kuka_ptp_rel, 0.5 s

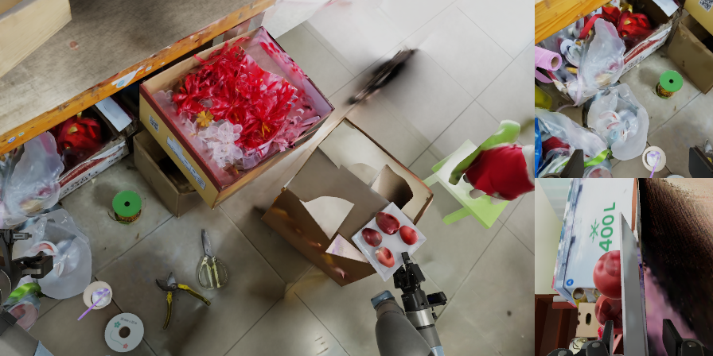R joints -155 -149 -89 58 161 90, 386 -768 343, 100 10 0, 0 0 -100, 46. L joints -45 -52 -111 -85 70 40, 371 276 603, 48 0 -88, 1 -100 0, 87. Camera 157 17 1525, 38 -27 -89, -9 -96 25

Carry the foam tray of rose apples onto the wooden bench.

R: PTP_REL {A1 -0.02, A2 -0.06, A3 0.09, A4 0.11, A5 0.00, A6 0.15}
R: GRIP(0.0)
L: GRIP(87.3)
